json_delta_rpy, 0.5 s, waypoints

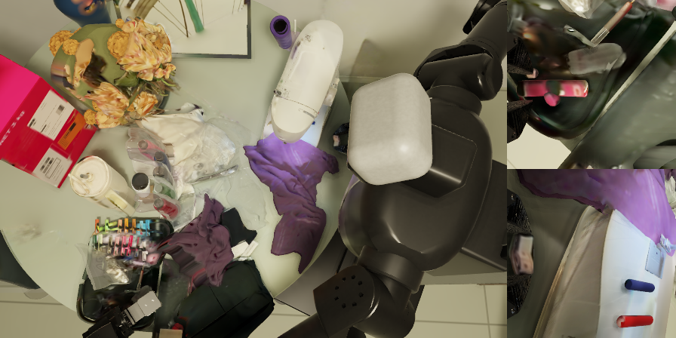R 145 -245 19, 70 31 -64, 41 -91 1, 40. L 485 521 40, 13 2 -99, -86 50 -10, 26. Camera 192 287 1258, 12 -26 -96, -90 -43 0

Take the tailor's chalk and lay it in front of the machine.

{"right": {"position": {"x": -0.7, "y": 1.1, "z": -4.5}, "rotation": {"roll": 0.4, "pitch": 0.5, "yaw": 0.4}, "grip": 0.57}, "left": {"position": {"x": 0.8, "y": -0.3, "z": -5.3}, "rotation": {"roll": 0.0, "pitch": 0.1, "yaw": 0.1}, "grip": 0.06}}
